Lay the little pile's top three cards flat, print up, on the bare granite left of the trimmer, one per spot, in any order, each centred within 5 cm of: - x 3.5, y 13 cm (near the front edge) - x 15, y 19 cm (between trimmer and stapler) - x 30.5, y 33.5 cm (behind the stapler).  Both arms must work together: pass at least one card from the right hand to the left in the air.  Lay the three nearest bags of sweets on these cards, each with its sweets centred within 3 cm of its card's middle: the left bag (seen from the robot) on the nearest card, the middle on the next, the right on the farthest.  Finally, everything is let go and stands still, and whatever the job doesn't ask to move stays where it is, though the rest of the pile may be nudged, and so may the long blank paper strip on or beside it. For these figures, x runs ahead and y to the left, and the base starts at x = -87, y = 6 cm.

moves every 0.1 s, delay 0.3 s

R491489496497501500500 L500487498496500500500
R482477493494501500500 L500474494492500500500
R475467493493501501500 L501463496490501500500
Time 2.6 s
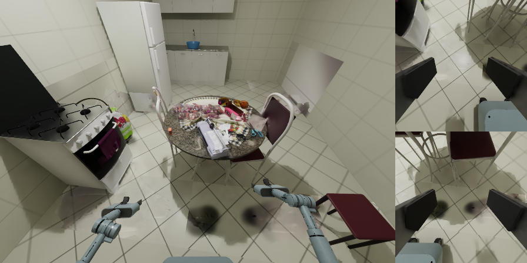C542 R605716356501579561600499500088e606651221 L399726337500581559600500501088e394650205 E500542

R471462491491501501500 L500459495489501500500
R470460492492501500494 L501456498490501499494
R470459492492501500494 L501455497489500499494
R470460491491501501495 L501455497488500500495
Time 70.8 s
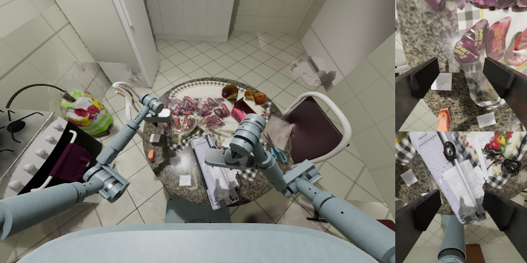C560 R523647290503599514599499486073e580632266 L443681366501599515600500499077e403626277 E500560

hold
hold
hold
hold
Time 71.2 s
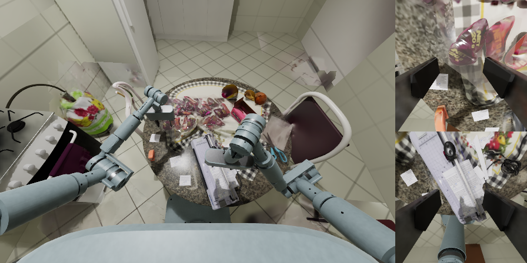C560 R523647290503599514599499486073e580632266 L444682367500600509600500501077e406620283 E500560

L501505499500499500500
L503509499500498500500
L503512499
L501514499
L500514499e491500502
L500513500e490499503
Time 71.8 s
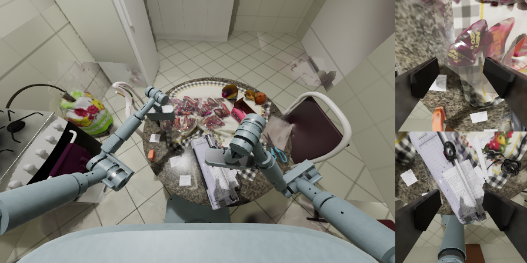C560 R523647290503599514599499486073e580632266 L445684368500600509600500502077e406620283 E500560

L498512500
L499511499
L500508499
L500507499
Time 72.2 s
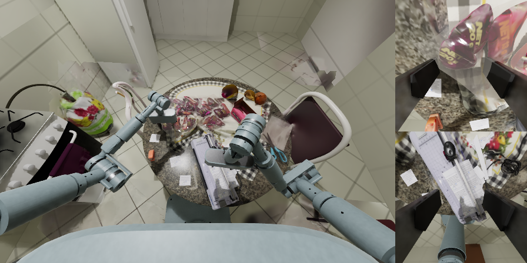C560 R523647290503599514599499486073e580632266 L446690367501600509600499502077e405621283 E500560

L500504500500500500495
L500502500500500500495e495499502
L500501500500500500492e495498502
L499500500500500500492
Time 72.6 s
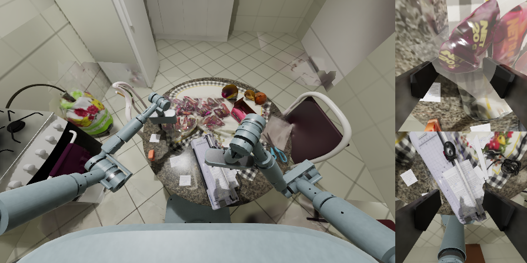C560 R523647290503599514599499486073e580632266 L446692367500600509600499502075e405621283 E500560

L500500499500500500492
L500501499500500500492
L500501500500500500492
L499501500499500500492
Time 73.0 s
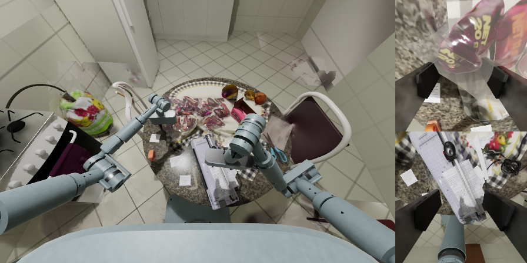C560 R523647290503599514599499486073e580632266 L446693367500600509600500502064e404620283 E500560

L500500500500500500492
L500500499500500500495
L500501499499500500495
L500495500500500500506
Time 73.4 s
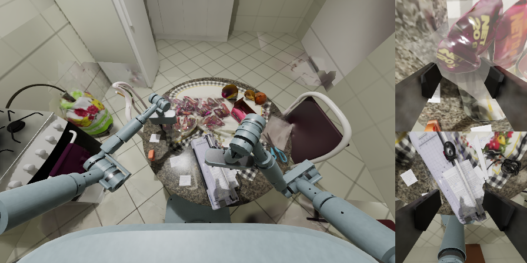C560 R523647290503599514599499486073e580632266 L446693367500600509600499502060e404620283 E500560

L500489500
L500476500
L500466500
L505464484500505500500
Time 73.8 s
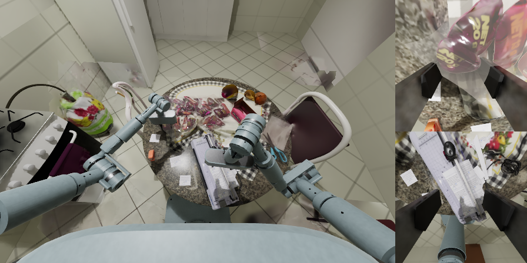C560 R523647290503599514599499486073e580632266 L446691366500600509600500502060e403620284 E500560

L510465466500511500500
L512467461500513499500e486510489
L511469460500513499500e488508491
L510471458500513500500
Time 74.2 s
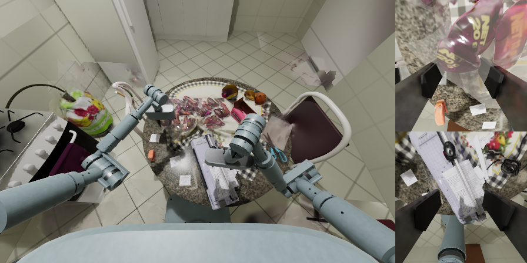C560 R523647290503599514599499486073e580632266 L447674360501600509600500494060e401621283 E500560

L512471457501513500500
L507485476500508500500
L503497495
hold
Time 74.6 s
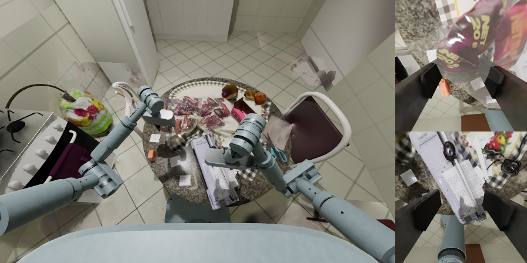C560 R523647290503599514599499486073e580632266 L452661341502600509597500475060e398624279 E500560

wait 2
L501508493e499505493
L504527475500502502500e500517476
L510547451500506504500e501530455
L516558427499508503500e501537436
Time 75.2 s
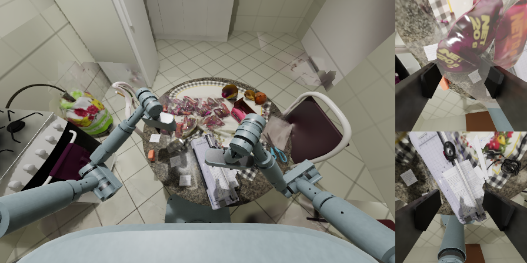C560 R523647290503599514599499486073e580632266 L453661339503600509596500473060e398628274 E500560

L521557410499509501500e500536424
L525547404499509499500e500529419
L525535407497508498500e502521423
L521521424498506497500e502512437
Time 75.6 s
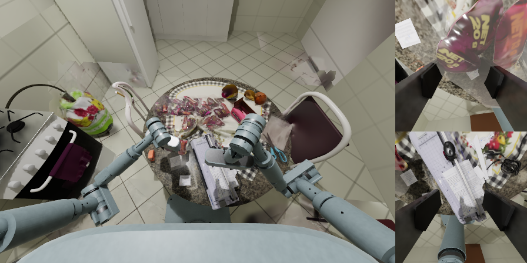C560 R523647290503599514599499486073e580632266 L459682312500600510593504463060e399638253 E500560

L513511452498504497500e500506460
L505504479e500502484
L501501496
hold
